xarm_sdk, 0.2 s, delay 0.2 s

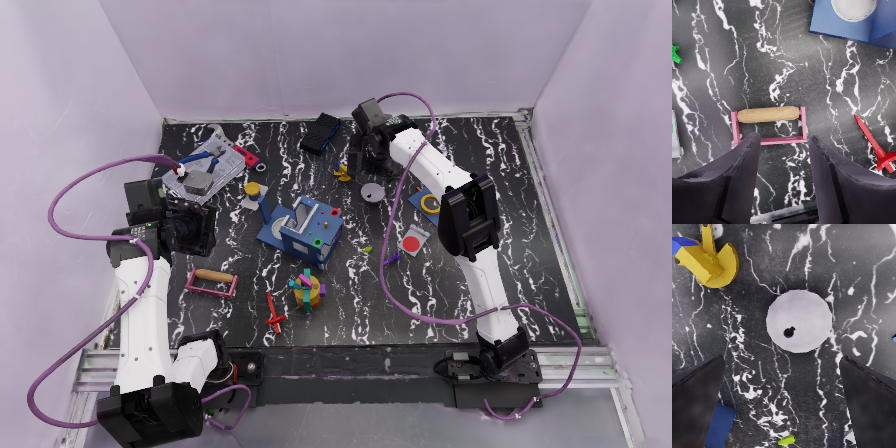R 471 -55 88, 43 4 -90, -7 -99 -8, 86. L 229 315 204, 62 -17 -77, -27 -96 0, 35. Camera -178 29 962, 50 1 -87, -1 -100 -1
right.set_servo_cartesian([470.7, -55.2, 87.8, -174.9, -25.0, -6.0])
right.set_gripper_position(847)
left.set_servo_cartesian([228.8, 315.0, 203.9, -179.8, -39.9, -15.7])
left.set_gripper_position(342)

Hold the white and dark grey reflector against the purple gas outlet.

right.set_servo_cartesian([468.8, -64.9, 59.8, -177.0, -23.8, -7.6])
right.set_gripper_position(850)
left.set_gripper_position(343)
